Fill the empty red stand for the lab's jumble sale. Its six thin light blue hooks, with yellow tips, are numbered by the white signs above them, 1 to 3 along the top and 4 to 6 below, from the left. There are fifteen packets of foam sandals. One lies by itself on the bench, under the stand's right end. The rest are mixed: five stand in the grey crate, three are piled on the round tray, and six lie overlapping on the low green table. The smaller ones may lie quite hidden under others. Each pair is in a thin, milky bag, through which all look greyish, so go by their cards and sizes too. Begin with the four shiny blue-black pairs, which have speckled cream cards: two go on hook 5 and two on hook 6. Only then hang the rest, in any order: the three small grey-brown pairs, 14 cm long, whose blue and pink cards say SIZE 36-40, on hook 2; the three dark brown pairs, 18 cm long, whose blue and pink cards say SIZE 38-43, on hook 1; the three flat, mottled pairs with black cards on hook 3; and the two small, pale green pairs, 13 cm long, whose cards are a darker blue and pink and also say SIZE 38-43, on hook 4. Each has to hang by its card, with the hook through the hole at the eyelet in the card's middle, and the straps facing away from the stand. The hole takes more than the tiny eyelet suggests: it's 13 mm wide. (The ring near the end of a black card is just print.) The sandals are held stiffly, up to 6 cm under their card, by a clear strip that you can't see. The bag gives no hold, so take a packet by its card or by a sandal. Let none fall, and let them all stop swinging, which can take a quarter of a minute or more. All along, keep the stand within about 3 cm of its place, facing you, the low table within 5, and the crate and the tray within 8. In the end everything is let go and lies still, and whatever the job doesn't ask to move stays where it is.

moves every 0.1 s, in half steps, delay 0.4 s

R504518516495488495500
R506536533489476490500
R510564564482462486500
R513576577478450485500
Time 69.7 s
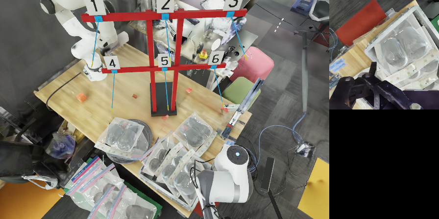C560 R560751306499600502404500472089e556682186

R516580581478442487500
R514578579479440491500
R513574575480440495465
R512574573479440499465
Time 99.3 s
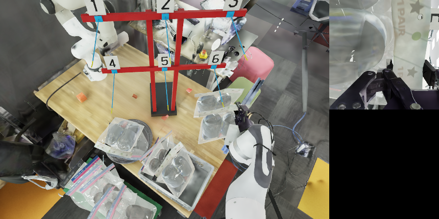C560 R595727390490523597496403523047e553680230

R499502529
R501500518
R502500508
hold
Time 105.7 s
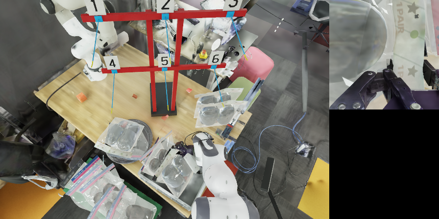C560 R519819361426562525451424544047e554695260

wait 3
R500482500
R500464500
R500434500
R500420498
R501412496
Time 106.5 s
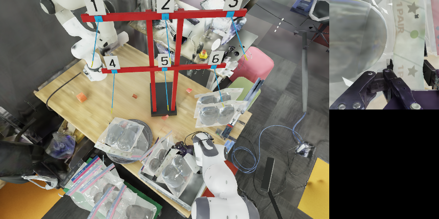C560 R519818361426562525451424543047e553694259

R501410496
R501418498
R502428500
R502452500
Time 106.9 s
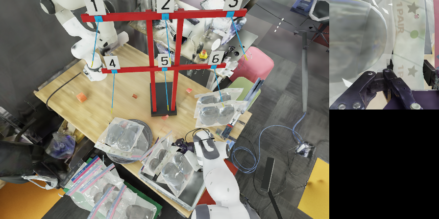C560 R519803362426562526451424543047e552689252

R502464500
R500484500
R500494500
hold
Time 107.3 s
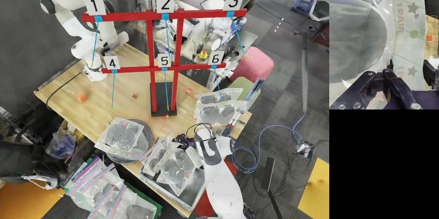C560 R519788361426562526451424543047e551685244

hold
hold
hold
hold
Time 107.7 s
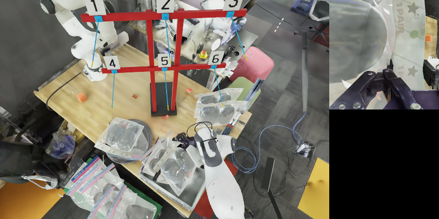C560 R519786361426562526451424543047e551684242

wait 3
R505478505509510502490
R508458508516520506490
R516422506527534510490
R519406503532542513490
R525390502536550514490
R526390498536550514490
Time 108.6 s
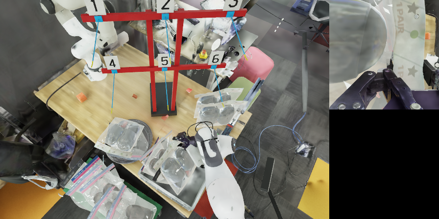C560 R520782363427559534456421543047e550683238

R528390495534552512490
R527392493530552513490
R518412514519542512490
R512430538513530511490
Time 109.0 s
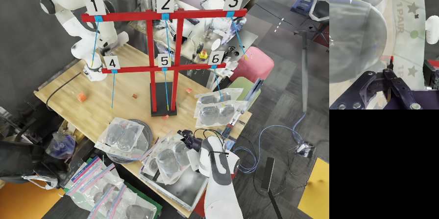C560 R526760365439540569477408533047e545679220

R508466556506516507490
R505492552502506501490
R500506525
R500500506
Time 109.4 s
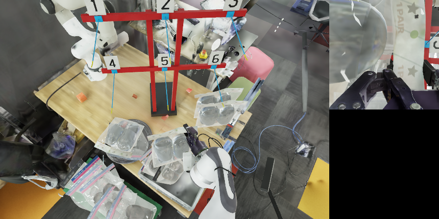C560 R529739367459522589495402521047e542678209

R500500494
R500502494
hold
hold
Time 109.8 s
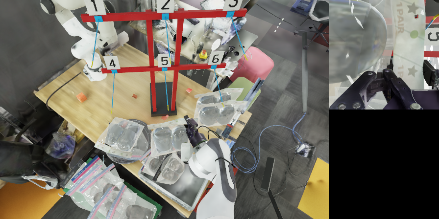C560 R530738374461520590496402520047e543678214

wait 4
R493482506504500499490
R484462510508500500490
R476442520511500501490
R476442527511500501490
R484464535506500500490
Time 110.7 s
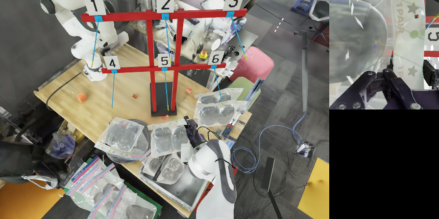C560 R530737374461520590495402520047e543678214

R491488539
R499504527
R499500511
hold
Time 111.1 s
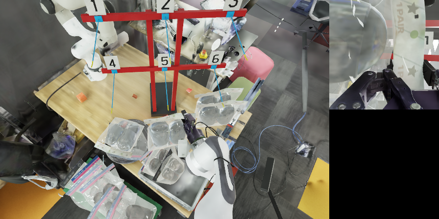C560 R525726378461513591497401512047e542678214

hold
hold
hold
R497502513
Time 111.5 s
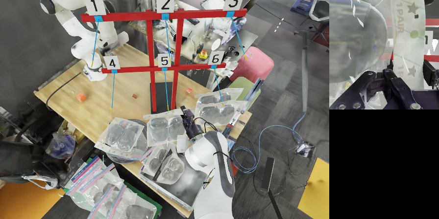C560 R525726381461513591496401513047e543678218

R496502526
R499504535
R499506535
R497506530
R497506530
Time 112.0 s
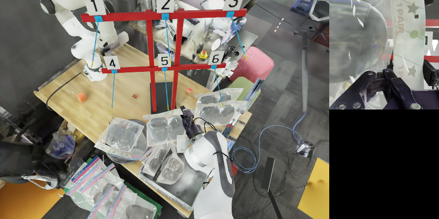C560 R524726383461513591497401513047e543678220

R499504519
R500502508
hold
hold
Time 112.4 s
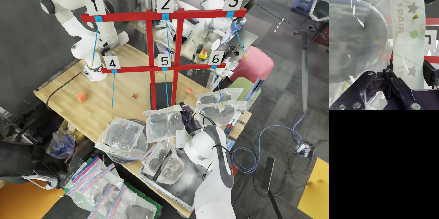C560 R524728389461513591496401513047e544679225

hold
hold
hold
R501500512504500501490
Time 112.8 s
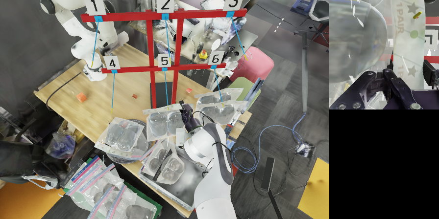C560 R524728390461513591496401513047e544679227

R500500525508500500490
R499500546515500500490
R498500558517502502490
R497498563517502502490
R498500558515500500490
R499496544511500501490
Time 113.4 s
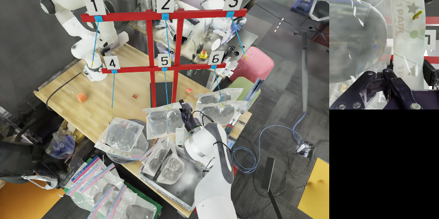C560 R524728394461509592496400508047e545680231

R500498533509500502490
R500498515
R500500506
hold
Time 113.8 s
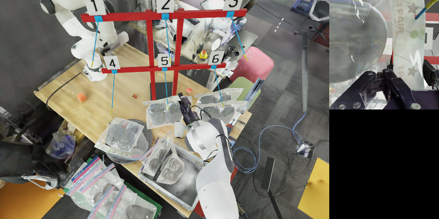C560 R523728405461499592497400497047e547683240

hold
hold
R500498500500500500514
R500498500500500500510
